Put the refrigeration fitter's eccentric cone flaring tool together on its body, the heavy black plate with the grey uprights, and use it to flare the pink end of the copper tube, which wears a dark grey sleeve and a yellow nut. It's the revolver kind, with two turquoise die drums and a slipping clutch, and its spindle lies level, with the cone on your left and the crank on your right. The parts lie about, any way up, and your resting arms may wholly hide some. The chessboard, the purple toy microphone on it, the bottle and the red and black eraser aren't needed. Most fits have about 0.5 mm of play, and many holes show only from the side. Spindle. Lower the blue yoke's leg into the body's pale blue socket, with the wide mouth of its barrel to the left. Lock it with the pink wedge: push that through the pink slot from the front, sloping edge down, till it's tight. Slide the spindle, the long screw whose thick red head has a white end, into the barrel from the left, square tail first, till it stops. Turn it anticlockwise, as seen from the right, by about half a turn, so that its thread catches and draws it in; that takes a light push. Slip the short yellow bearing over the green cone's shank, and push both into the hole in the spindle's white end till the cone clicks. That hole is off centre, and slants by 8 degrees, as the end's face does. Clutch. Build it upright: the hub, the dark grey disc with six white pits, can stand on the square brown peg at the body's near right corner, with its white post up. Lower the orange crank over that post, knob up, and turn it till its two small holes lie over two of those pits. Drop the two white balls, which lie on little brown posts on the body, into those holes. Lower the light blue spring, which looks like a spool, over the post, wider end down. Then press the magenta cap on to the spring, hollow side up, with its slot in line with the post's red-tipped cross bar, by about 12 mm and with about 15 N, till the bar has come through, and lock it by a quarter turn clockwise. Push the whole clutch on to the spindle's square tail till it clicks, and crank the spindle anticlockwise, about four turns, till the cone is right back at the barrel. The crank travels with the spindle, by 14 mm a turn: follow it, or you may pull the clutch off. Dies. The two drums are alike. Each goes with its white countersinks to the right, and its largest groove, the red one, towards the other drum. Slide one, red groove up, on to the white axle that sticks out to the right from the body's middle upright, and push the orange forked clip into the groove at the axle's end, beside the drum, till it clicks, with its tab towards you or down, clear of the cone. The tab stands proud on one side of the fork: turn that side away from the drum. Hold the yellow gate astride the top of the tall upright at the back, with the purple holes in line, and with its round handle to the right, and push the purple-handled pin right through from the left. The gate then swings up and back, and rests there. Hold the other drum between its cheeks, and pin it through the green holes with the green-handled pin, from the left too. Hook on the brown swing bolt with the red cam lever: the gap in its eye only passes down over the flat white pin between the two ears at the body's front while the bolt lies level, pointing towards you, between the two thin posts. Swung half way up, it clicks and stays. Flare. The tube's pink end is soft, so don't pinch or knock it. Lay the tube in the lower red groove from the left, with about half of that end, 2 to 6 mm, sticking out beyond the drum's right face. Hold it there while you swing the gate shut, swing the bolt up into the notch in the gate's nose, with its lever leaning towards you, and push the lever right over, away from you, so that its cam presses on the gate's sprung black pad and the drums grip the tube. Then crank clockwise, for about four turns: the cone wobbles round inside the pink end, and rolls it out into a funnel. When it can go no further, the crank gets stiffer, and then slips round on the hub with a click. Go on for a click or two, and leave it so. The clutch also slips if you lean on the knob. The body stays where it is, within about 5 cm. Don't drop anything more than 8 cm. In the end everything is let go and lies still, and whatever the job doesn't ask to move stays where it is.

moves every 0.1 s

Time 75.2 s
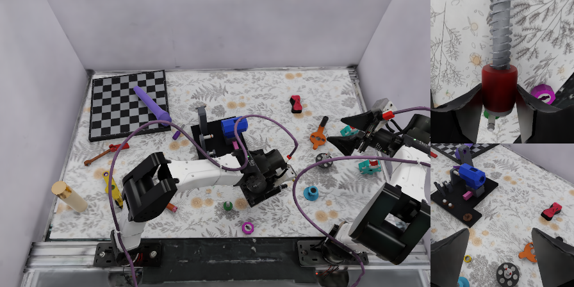C559 R581682369423509563563500578079 L524728334530594514540500408040

L508474503503500494490
L508479503502501495490
L504489502501500497490
hold
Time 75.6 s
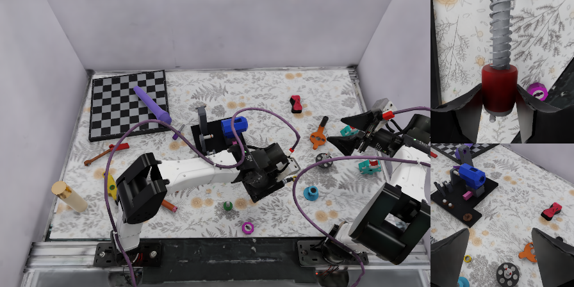C559 R581682369423509563563500578079 L527721335536592516540500409040

L498507499
L498507499
L498507499
L498507499
L498506499
L498506500
L498506499
L498506499
L498506499
L488504503
L479501507501501501490
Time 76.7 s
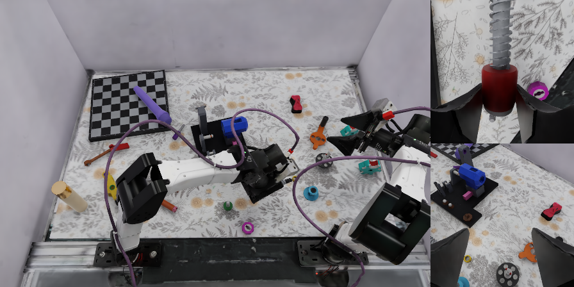C559 R581682369423509563563500578079 L526722335535592516540500409040

L461495514502502500490
L450483523505503497490
L445471529507504494490
L446467531508505492490
